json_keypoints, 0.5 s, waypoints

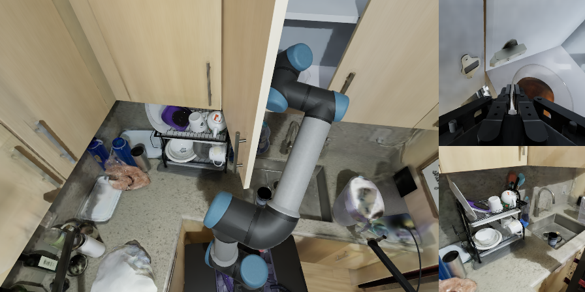R 592 70 728, 52 45 -72, 80 -55 24, 5. Camera -156 133 1300, 60 4 -80, 6 -100 0
{"arm": {"points": [529.5, 16.0, 815.4, 582.4, 76.7, 725.5, 602.5, 62.8, 731.5]}}

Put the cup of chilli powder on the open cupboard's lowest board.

{"arm": {"points": [554.2, 13.2, 792.4, 608.6, 72.9, 703.1, 624.7, 61.8, 707.7]}}
